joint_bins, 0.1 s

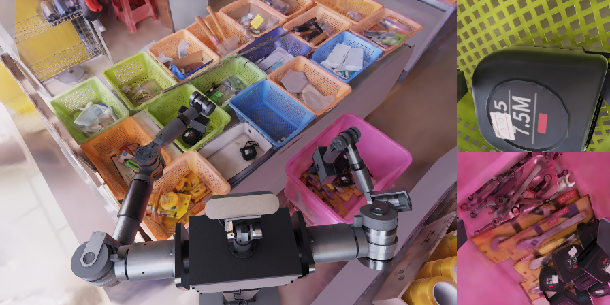R joints 137 -52 -109 -100 57 128 -61, 383 -415 -7, 2 3 -100, 100 2 2, 80. L joints 2 103 1 -29 -78 86 -11, 666 164 56, 15 14 -98, -51 -84 -20, 80. Camera -150 36 1176, 51 -3 -86, -9 -100 -2

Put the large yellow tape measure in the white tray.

128 128 128 128 128 128 128 255 128 128 128 128 128 128 128 255
